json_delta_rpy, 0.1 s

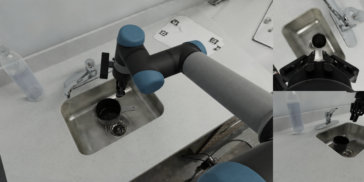R 603 74 89, 9 16 -98, 84 -55 -1, 28. Camera 194 277 816, 43 -30 -85, -57 -82 0

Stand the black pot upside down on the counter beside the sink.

{"arm": {"position": {"x": -3.5, "y": -10.6, "z": -16.6}, "rotation": {"roll": 1.9, "pitch": -1.3, "yaw": 0.6}, "grip": 0.53}}
